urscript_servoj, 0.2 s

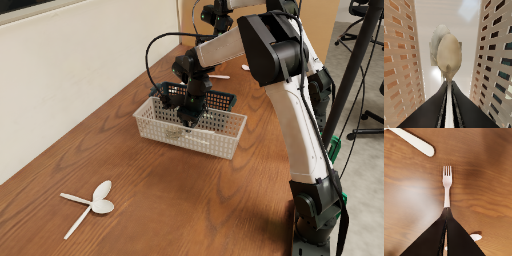R joints -25 132 118 -68 -6 -43, 442 -440 83, 15 5 -99, 31 -95 0, 0. L joints -36 125 94 -50 -6 -35, 379 14 37, 18 1 -98, 2 -100 -1, 8. Camera 120 633 540, 30 -74 -60, -93 -37 0
servoj([-0.4296, 2.3094, 2.0573, -1.1906, -0.1062, -0.7543]) # right
rq_move(255) # right
servoj([-0.6253, 2.1743, 1.6405, -0.8788, -0.1055, -0.6116]) # left
rq_move(233) # left

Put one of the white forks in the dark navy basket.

servoj([-0.4301, 2.3090, 2.0453, -1.1832, -0.1065, -0.7580]) # right
servoj([-0.6245, 2.1751, 1.6505, -0.8820, -0.1020, -0.6103]) # left
rq_move(255) # left
